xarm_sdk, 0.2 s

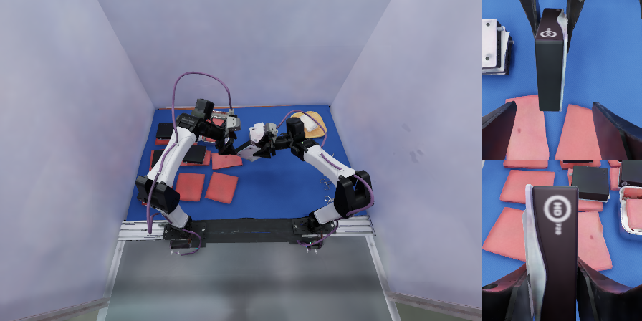R 302 -33 224, 1 98 -21, 100 -2 -1, 32. L 301 55 283, 0 -85 -53, -100 0 1, 75. Camera -140 45 955, 47 -1 -88, -4 -100 0
right.set_servo_cartesian([302.2, -32.8, 224.4, -177.9, -77.9, 87.1])
right.set_gripper_position(313)
left.set_servo_cartesian([300.7, 55.3, 283.3, 179.0, -57.9, -89.1])
left.set_gripper_position(734)

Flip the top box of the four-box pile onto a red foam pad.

right.set_servo_cartesian([303.2, -8.6, 244.3, -197.9, -80.2, 106.8])
right.set_gripper_position(156)
left.set_servo_cartesian([301.6, 41.8, 276.2, 184.5, -54.9, -93.6])
left.set_gripper_position(664)
